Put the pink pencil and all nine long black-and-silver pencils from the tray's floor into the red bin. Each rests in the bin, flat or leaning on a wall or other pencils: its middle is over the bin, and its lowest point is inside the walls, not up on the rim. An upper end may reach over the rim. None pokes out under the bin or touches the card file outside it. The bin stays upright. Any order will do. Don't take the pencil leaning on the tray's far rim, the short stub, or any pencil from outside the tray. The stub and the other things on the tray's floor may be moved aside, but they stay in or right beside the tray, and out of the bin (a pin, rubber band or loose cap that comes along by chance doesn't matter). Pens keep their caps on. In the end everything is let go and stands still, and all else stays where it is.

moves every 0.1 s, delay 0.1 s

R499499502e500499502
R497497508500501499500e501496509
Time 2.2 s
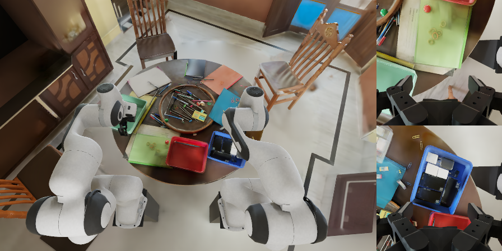C561 R564739378502600501502501400085e565656259 L413741378503600498501498400085e412656261

R493494518500502499500e501491519
R487492531500504498500e501485533
R479492544499506497500e501480550
R471494557499507496500e500477566
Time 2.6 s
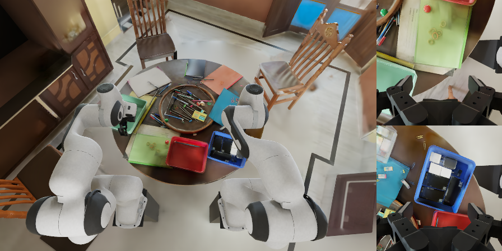C561 R562737381502600502500502400085e566655262 L413741378503600498501498400085e412656261

R463497569499508495500e498476581
R456502578499509495500e495479593
R447508585498510495500e490484603
R438516589498510496500e485492610
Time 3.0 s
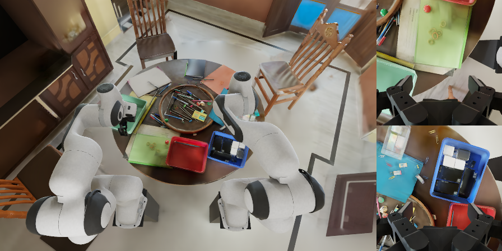C561 R551734398505600504493504400085e565650279 L413741378503600498501498400085e412656261

R429525592499511497500e480502615
R421535591499511498500e475512616
R414544588499512498500e470523615
R409552582499512499500e466534611
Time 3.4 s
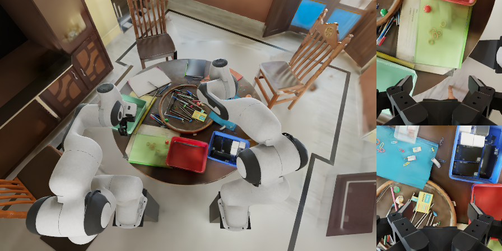C561 R531739421506600504483505402085e560649306 L413741378503600498501498400085e412656261

R406559575500513500500e462544605
R406565567500513502500e460553596
R409569558499513502500e460559586
R414570549499513503500e461564576
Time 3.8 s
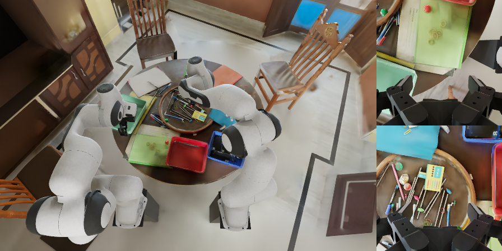C561 R503754439505600503472504404085e551659333 L413741378503600498501498400085e412656261

R421569541499513503500e462566566
R428566534499512503500e465564555
R438560527500512502500e469561545
R449552522500510502500e474554535
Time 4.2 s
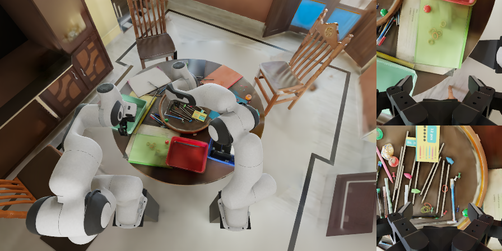C561 R480774447502600500461501408085e541674350 L413741378503600498501498400085e412656261

R460541517500508501500e480545527
R473528514501506501500e486534519
R484516513501504501500e492523512
R492508510501503500500
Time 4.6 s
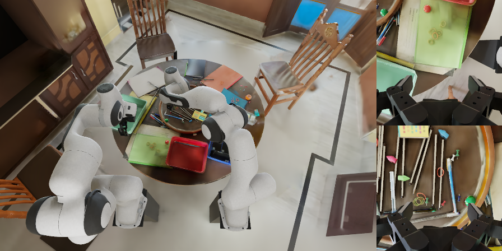C561 R469785449500600499455499411085e535685356 L413741378503600498501498400085e412656261

R495504508
R497503506
R497504504
R498505503
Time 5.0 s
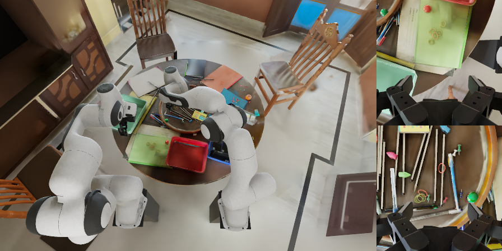C561 R468785451499600500454500411085e535686357 L413741378503600498501498400085e412656261

R498506502
R499505501
R499502500
hold
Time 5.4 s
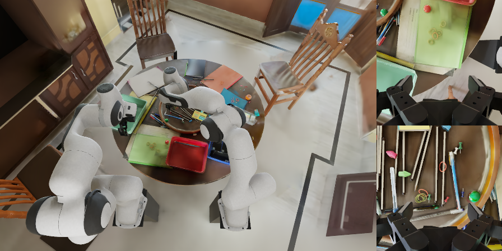C561 R468787452500600500453500412085e534688358 L413741378503600498501498400085e412656261

R501498499
R501497499
R501498499
R501499498
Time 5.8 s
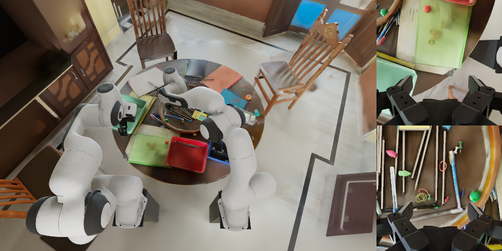C561 R467787452500600500453500412085e534688358 L413741378503600498501498400085e412656261

hold
hold
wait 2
R503512498500500500460
R505524497500500500460
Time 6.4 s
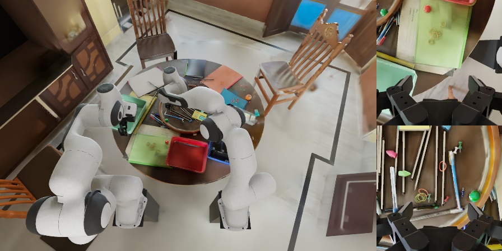C561 R467787452500600500453500412083e534689358 L413741378503600498501498400085e412656261

R507532497500500500460
R508536498501501501462
R508532501502501501471
R508528501502501502480
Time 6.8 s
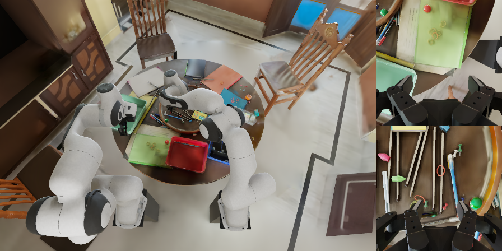C561 R469794450501600498453499412049e534690359 L413741378503600498501498400085e412656261

R508521502502501502489
R508517502503501502500
R508515502503501501500
R509514501503500501500
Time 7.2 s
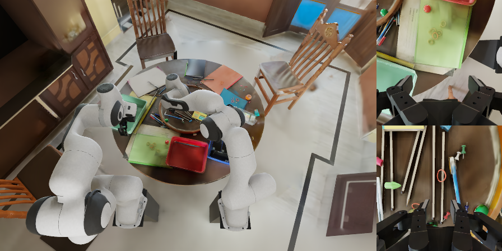C561 R471800450501600498452498412033e534692361 L413741378503600498501498400085e412656261

R509514501
R509514501503501501500
R508513502
R506513502
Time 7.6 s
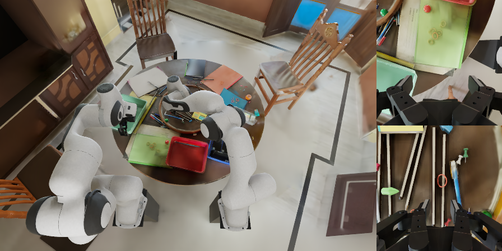C561 R473804449501600498452499412033e535692361 L413741378503600498501498400085e412656261

R504512503
R503511503
R502511504
R502510504
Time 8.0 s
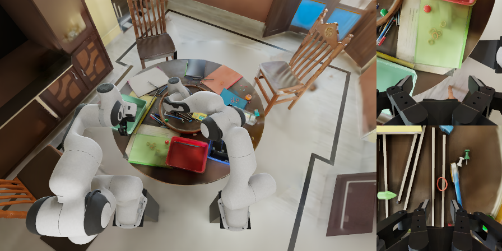C561 R473806448501600498452499412033e535692361 L413741378503600498501498400085e412656261

R502510505
R502510505
R502508505
R502506505
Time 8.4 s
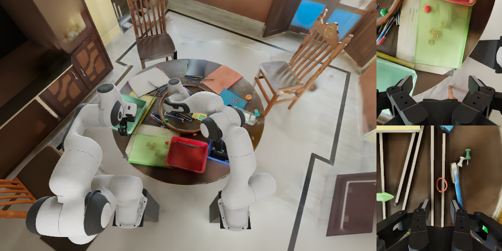C561 R473808448501600498452499412033e535693362 L413741378503600498501498400085e412656261

R502505505503500501500
R502504505
R502504504
R502503502
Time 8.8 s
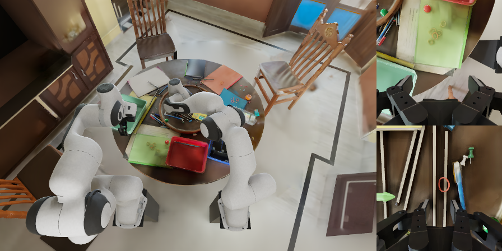C561 R474809449500600499452499412033e535693362 L413741378503600498501498400085e412656261

R502503501
R502503500
R501503500
R502503500
R501503500
R501503500
R501503500
R502503500
R502503500
R501503500
R501501500
R501500500
R501500500501500500467
R502500500500500500467
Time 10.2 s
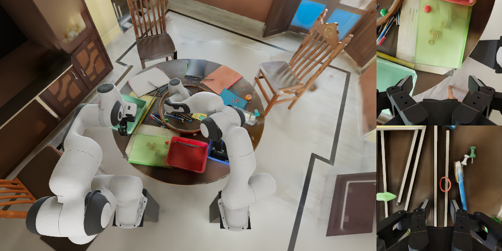C561 R474809450500600500452500412032e535693362 L413741378503600498501498400085e412656261

R502500499500500500470
R502501498500500500479
R502501498500500500486
R502501498500500500486
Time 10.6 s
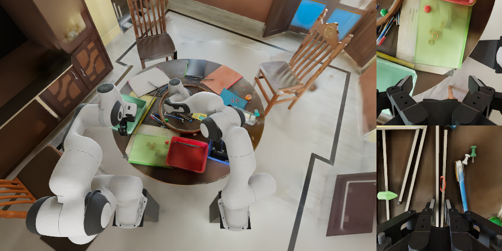C561 R473808450500600500452500412014e535693362 L413741378503600498501498400085e412656261

R502501498500500500486
R502501498
R502501498
R502501498
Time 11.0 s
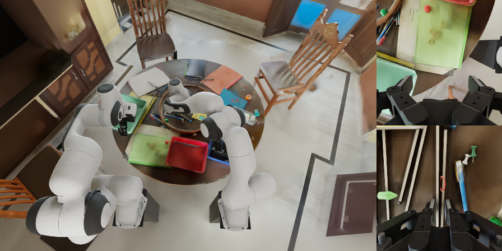C561 R473808450500600501452501412014e535693362 L413741378503600498501498400085e412656261

R502501498
R502497498
R502493498
R502484498
R501474498
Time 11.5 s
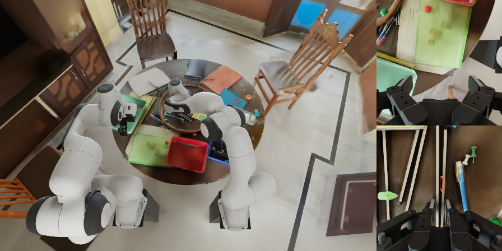C561 R474808450500600501452501412014e535692361 L413741378503600498501498400085e412656261

R500467499
R497460498
R497465497
R497473495
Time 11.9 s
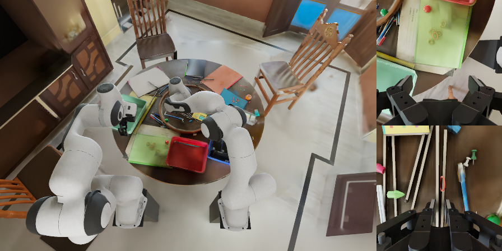C561 R475804451500600503452502412014e536690360 L413741378503600498501498400085e412656261

R496481494
R496487494497500500490
R496489495497500501490
R495488495497500501490
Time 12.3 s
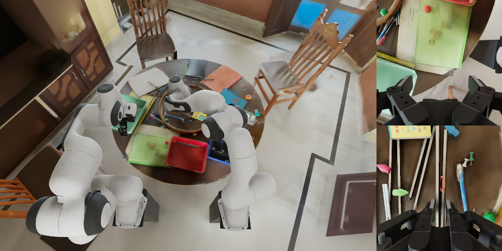C561 R475801450501600503452503412014e536688359 L413741378503600498501498400085e412656261

R495488497
R495489498
R496493500
R498498502
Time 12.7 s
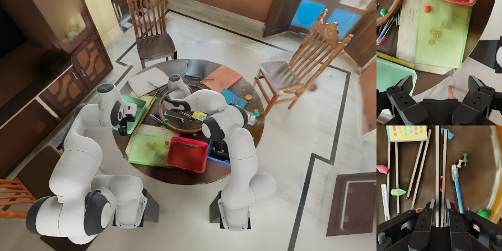C561 R474798449500600501451501413014e536687358 L413741378503600498501498400085e412656261

R499502503
R500503503
R500504503
R499504502
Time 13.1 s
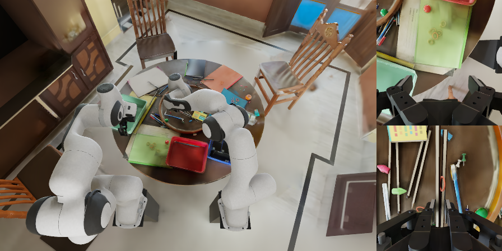C561 R474797449500600500451500413014e537687358 L413741378503600498501498400085e412656261

R498504502
R497503502
R497503502
R498501502
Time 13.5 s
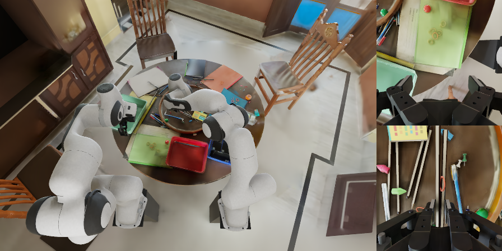C561 R474798449500600500452500412014e537687359 L413741378503600498501498400085e412656261

hold
hold
hold
hold
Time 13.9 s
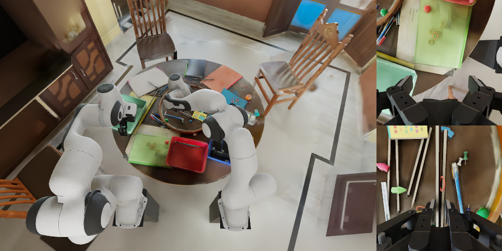C561 R474798450499600500452500412014e536687359 L413741378503600498501498400085e412656261

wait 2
R503496486500498499490
R506491473500497499490
R510487460500495499490
R514483450501494499490
R515481453502495500490
R518482450502495500490
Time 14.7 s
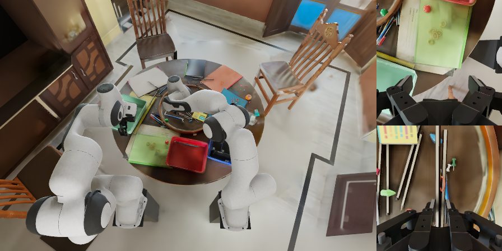C561 R473796442500600498456499410014e537683356 L413741378503600498501498400085e412656261

R521484447502495501490
R521486448502495501490
R522489445502495501490
R522490444502495501490
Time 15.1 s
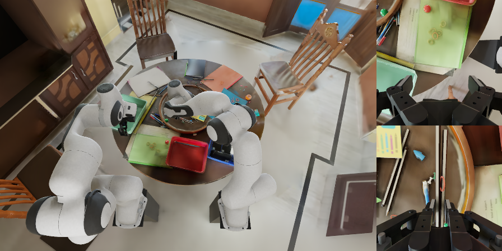C561 R476793430501600498461498408014e540673349 L413741378503600498501498400085e412656261

R522491443502494501490
R522493442503494501490
R523493442503494501490
R523494443503495501490
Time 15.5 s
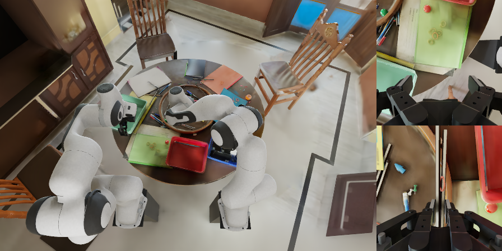C561 R478792416501600498467498406014e543666341 L413741378503600498501498400085e412656261

R524495443503495501490
R524495443503495501490
R524495444503495501490
R524496444503494501490
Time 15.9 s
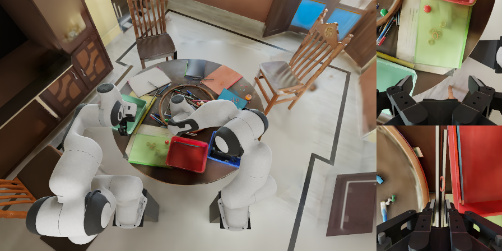C561 R481792401501600497472498404014e545660333 L413741378503600498501498400085e412656261

R524498445503494501490
R524499448503495501490
R523511454504496501490
R521522460504497501490
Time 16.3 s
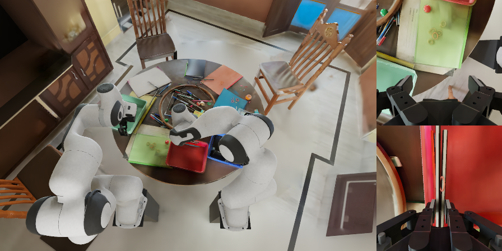C561 R484793387501600497478497402014e547656325 L413741378503600498501498400085e412656261

R518522470504498501490
R515529480503499501490
R511534489503499500490
R508533495503500500490
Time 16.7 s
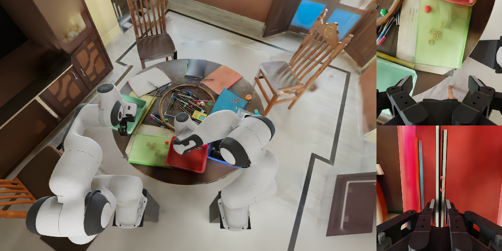C561 R488799379500600498482498402014e547655324 L413741378503600498501498400085e412656261

R506531497503501500490
R505522497502502501490
R504513498502502501490
R503506499503502501514
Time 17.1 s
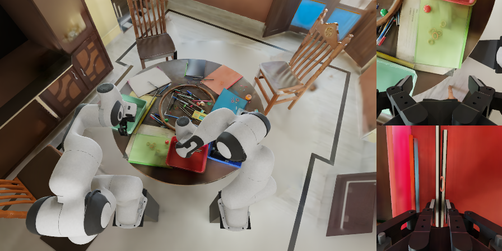C561 R489807378500600498483498401014e545658329 L413741378503600498501498400085e412656261

R503502500503502500514
R503501500503502500514
R503501500503502500506
R503501499503502500500
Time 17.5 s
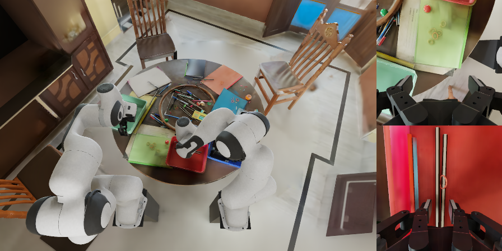C561 R489807378500600498482498402028e545658330 L413741378503600498501498400085e412656261

R503501498
R503501496
R503500497
R502499499
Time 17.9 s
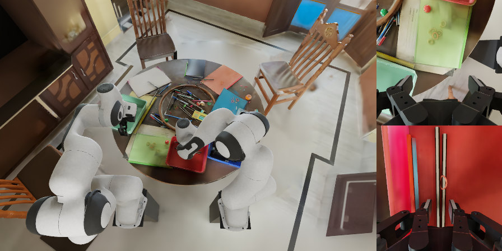C561 R489808378500600500481500402028e545658329 L413741378503600498501498400085e412656261

R502498500
R501497501
R501491501
R501484500
R501475500500500500517
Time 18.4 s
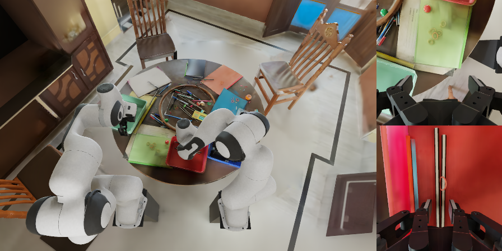C561 R489808378500600501481501402028e545658329 L413741378503600498501498400085e412656261

R502467498499500500517
R503463496498499499514
R504462495498498499505
R505472494498498499500
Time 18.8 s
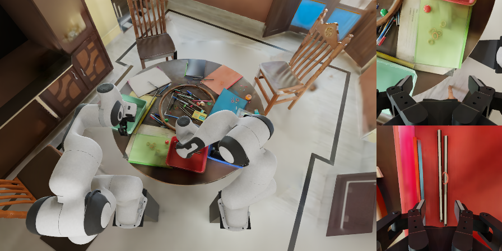C561 R488800379499600503479502402045e547655323 L413741378503600498501498400085e412656261

R505483493497498499500
R505492492496498499500
R504498493496498499500
R503500494496498499500
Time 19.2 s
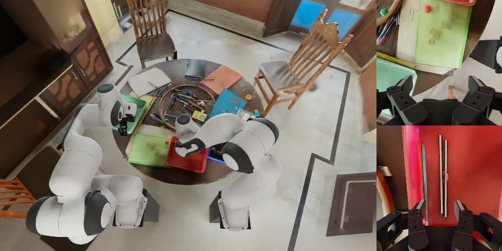C561 R489794379499600504479503402045e549653318 L413741378503600498501498400085e412656261

R503499494496498499500
R502499496497498499500
R500498498
R499498500
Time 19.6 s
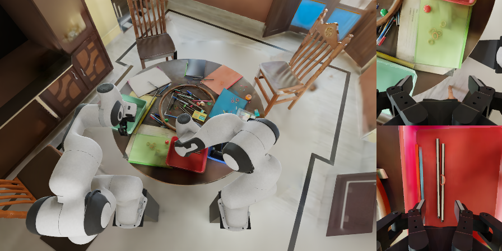C561 R490795378500600501481501402045e549653318 L413741378503600498501498400085e412656261

R498498501
R498498501
R498499502
R499500502
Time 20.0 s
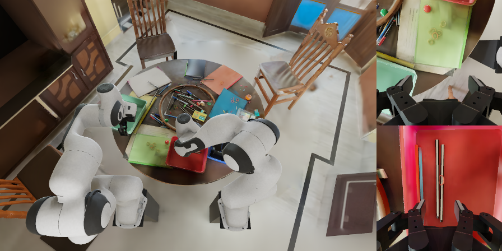C561 R490794377500600500481500402045e549652317 L413741378503600498501498400085e412656261

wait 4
R498501504500501501500e499501504
R494499516499503501500e498504511
R489498533499505502500e496508523
R484498554498508503500e494514537
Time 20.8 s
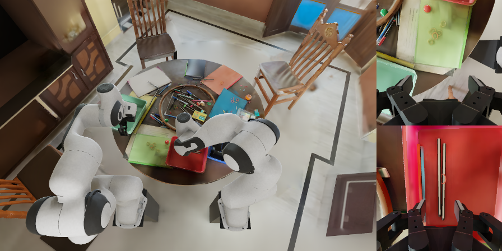C561 R489793379500600501481501402045e549653318 L413741378503600498501498400085e412656261

R483501575498511503500e492522551
R486506592497513503500e490530563
R492512605497515503500e490538571
R501518614497516501500e490546575
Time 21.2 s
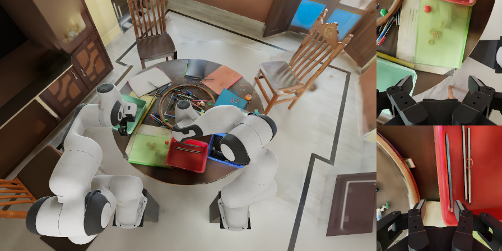C561 R486789399496600500471499404045e549656327 L413741378503600498501498400085e412656261

R512524617498516500500e491552575
R521528615499516498500e493557572
R528530608500515497500e494558566
R532531596500514495500e495558558
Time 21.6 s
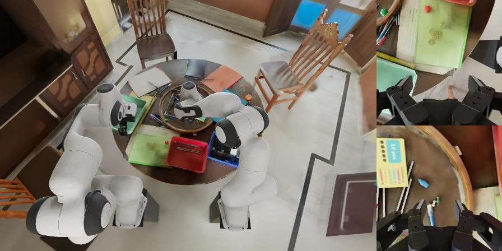C561 R492791431495600499456497410045e548667345 L413741378503600498501498400085e412656261

R531529582501513495500e496554548
R526526565501511495500e496546538
R517521546501508495500e495536527
R507515528501505496500e494525517
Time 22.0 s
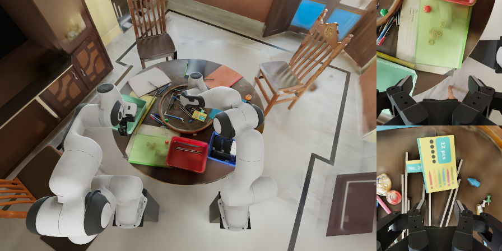C561 R502797453496600499446497416045e549679357 L413741378503600498501498400085e412656261

R500511516501503496500
R498508509501503496500
R498507506502502496500
R499507506502502496500
